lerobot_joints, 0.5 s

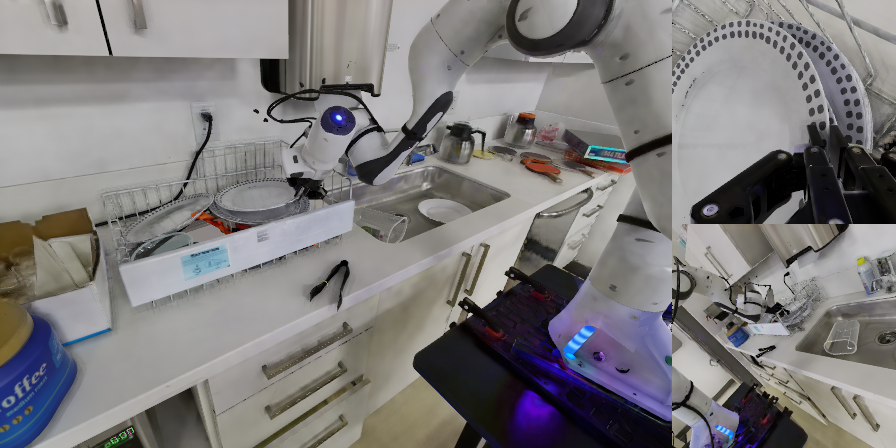R joints 16 37 3 -103 -79 160 -33, 710 234 114, 62 -13 -77, -69 -55 -47, 12. Camera -29 684 532, 67 -54 -51, -59 -80 7
{"j1.pos": 15.8, "j2.pos": 37.1, "j3.pos": 3.0, "j4.pos": -102.7, "j5.pos": -78.7, "j6.pos": 160.4, "j7.pos": -33.2, "grip.pos": 13}

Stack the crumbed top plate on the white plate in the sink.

{"j1.pos": 21.6, "j2.pos": 17.7, "j3.pos": -1.1, "j4.pos": -115.8, "j5.pos": -102.8, "j6.pos": 159.1, "j7.pos": 4.9, "grip.pos": 0}
